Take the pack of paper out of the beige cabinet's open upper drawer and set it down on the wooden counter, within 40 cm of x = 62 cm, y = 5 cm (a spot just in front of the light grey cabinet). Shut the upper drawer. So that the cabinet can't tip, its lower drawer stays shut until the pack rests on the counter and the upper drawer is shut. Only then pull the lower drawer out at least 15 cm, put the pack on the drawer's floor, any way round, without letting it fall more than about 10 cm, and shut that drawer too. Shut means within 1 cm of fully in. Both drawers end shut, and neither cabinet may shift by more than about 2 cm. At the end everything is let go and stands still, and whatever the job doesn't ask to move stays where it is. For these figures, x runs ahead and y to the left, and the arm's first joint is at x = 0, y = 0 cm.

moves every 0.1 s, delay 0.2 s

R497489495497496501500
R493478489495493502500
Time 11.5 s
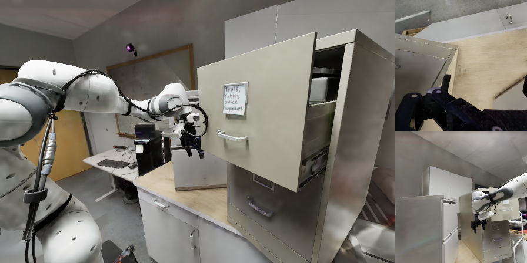C513 R494577424524597500436516575088e399508333

R487459480490487503500
R482441473487482503500
R479428468485479503500
R478423465484478502500
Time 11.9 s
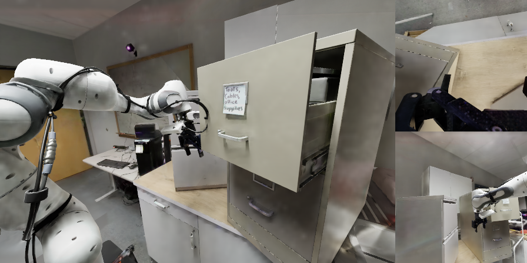C513 R491571420522598495429519568088e398508332

R479422464483478501500
R480424465482478500500
R480425466481478499500
R481425467481478498500
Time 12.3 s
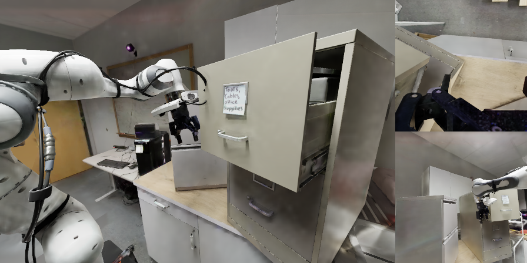C513 R486552411522597486417526550088e397508330

R484425466482478498500
R487424464483478498500
R493425461483478499500
R497425460483478499500
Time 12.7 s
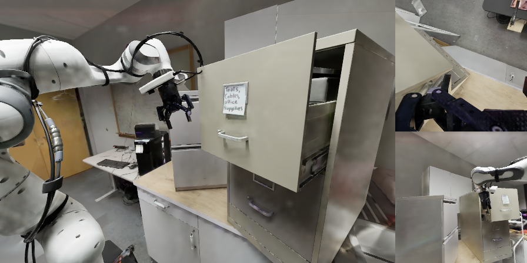C513 R480531400528593474410534526088e396508329

R506428458482479501500
R512430458482479502500
R523436458482479505500
R532441459481480507500
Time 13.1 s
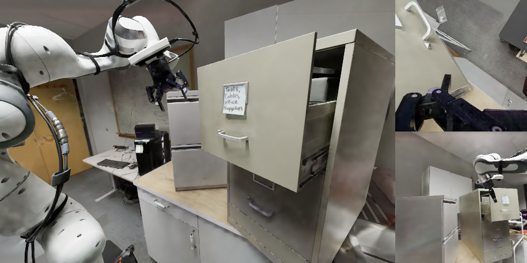C513 R479510387536587466408538499088e396508329

R543447458481481509500
R550451458480482510500
R553455460480483509500
R554456462481484509500
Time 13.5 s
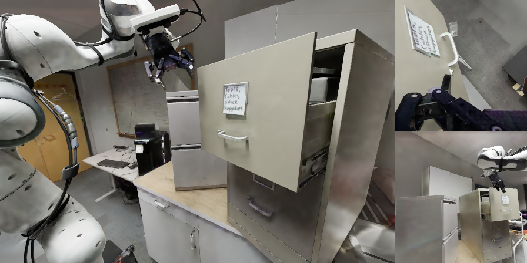C513 R490492371541581457409530470088e400508333

R554459470483485507500
R555460477486486505500
R551467489490490502495
R545473498493493501495
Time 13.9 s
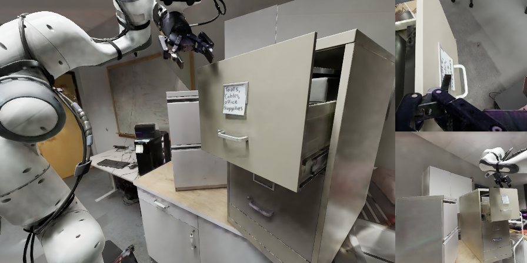C513 R503483360541576450413517454087e407507339

R541485505496496500494
R540494509497497500500
R531509507
R521521505
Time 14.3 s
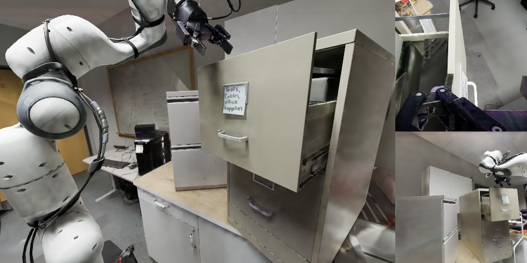C513 R515478358543573447416511447081e414508346

R509526501
R499529497
R488521491503498498500
R481514487503498498500
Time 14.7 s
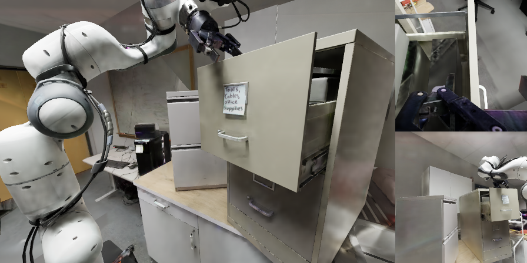C513 R521483360543572445416509447080e416508348

R476508486503498498500
R475505487503498498500
R471504486503498499500
R500500500500500500500
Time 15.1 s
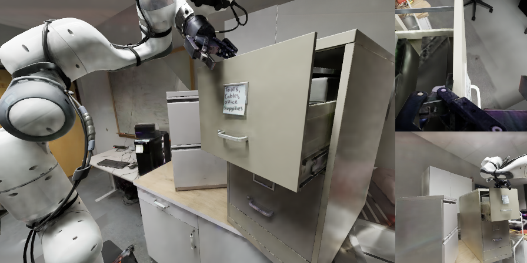C513 R518487356542572445416509447080e411507342

R500500500
hold
hold
hold
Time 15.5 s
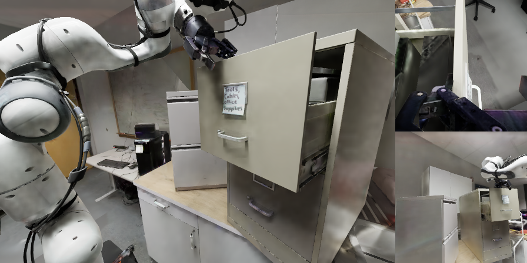C513 R518487356543572446416509446080e410507340

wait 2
R495499497
R490499494
R485499492
R481499489
R473500484
R465500479501500501500
R453500472502500503500
R443499466503500505500
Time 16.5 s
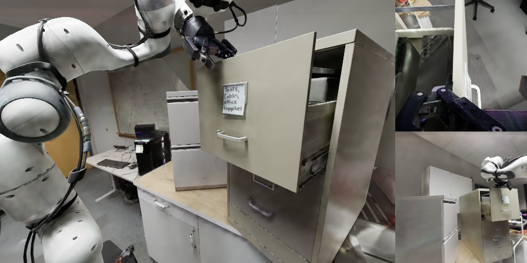C513 R517488356543572446416509446081e409507340

R436499461504500507500
R431499458505499508500
R430498457505499508500
R431498457505499508500
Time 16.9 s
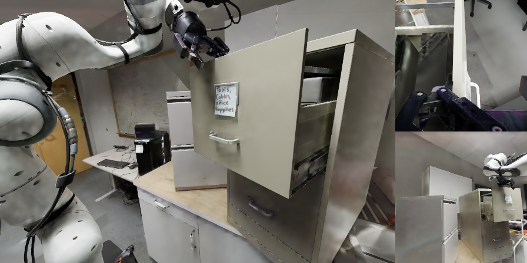C513 R509488351540575447416508446081e405507335

R433498458505499508500
R435498459504499507500
R438498461504499507500
R441498462504499507500
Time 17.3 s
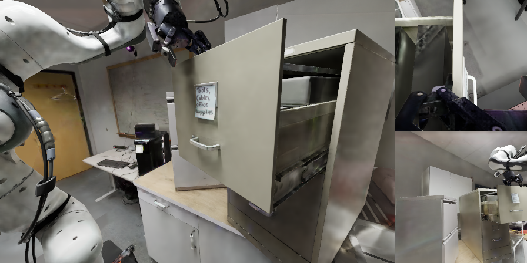C513 R495487342534580451415504447081e399508328

R458496474503498505500
R475495485502499504500
R493486497
R507477506
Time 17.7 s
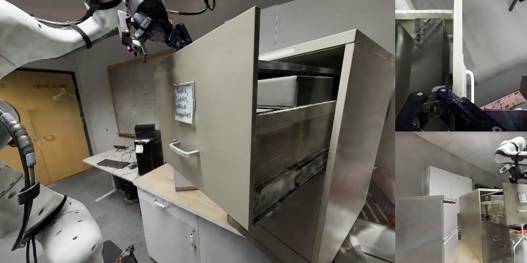C513 R484487335530584455416501446081e395509324

R517467512500499501500
R525460516499499499500
R535467520498500497500
R541476524498501495500
